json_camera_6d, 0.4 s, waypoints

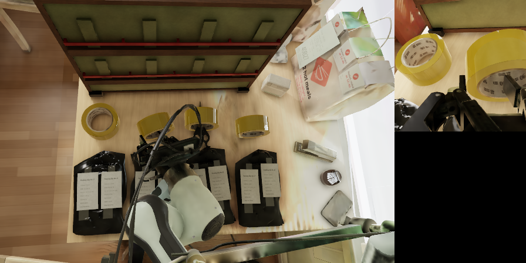R -139 17 837, -51 -57 65, 85 -25 46, 51. Camera 899, 13 -26 -96
{"arm": {"position": [-0.139, 0.017, 0.837], "rotation": [0.102, -0.784, -0.613, 0.855, -0.246, 0.457], "gripper": 0.051}}

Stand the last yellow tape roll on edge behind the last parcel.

{"arm": {"position": [-0.119, 0.043, 0.765], "rotation": [-0.073, -0.692, -0.718, 0.778, -0.490, 0.393], "gripper": 0.051}}
